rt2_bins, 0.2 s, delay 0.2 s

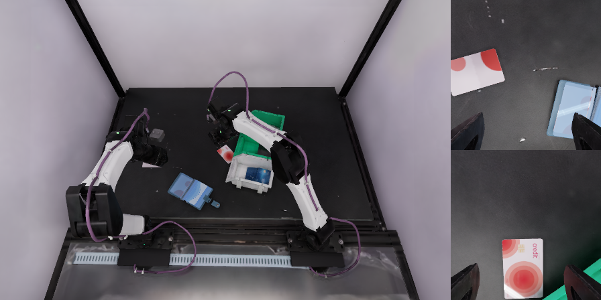R 399 38 88, 25 18 -95, 61 -80 1, 62. L 281 284 126, 29 -18 -94, -28 -96 10, 66. Camera -182 -3 965, 51 3 -86, 2 -100 -2

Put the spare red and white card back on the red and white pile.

0 128 127 122 128 128 128 73 128 128 128 128 128 128 62
